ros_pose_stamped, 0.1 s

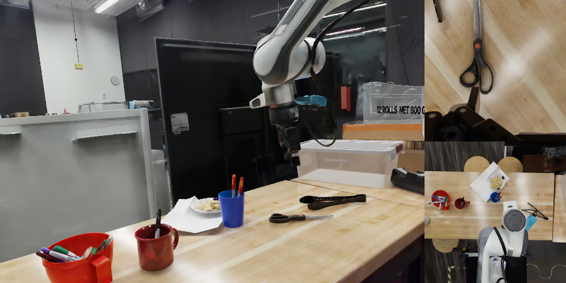R 424 -120 193, -8 -11 -99, -74 67 -2, 88. Camera -32 532 350, 77 -63 -11, -64 -77 -7
pose: {position: {x: 0.4241, y: -0.1197, z: 0.1927}, orientation: {x: 0.403, y: -0.913, z: 0.034, w: 0.058}}
gripper: {position: 0.0882}

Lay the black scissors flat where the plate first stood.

pose: {position: {x: 0.4259, y: -0.1164, z: 0.1940}, orientation: {x: 0.405, y: -0.912, z: 0.024, w: 0.056}}
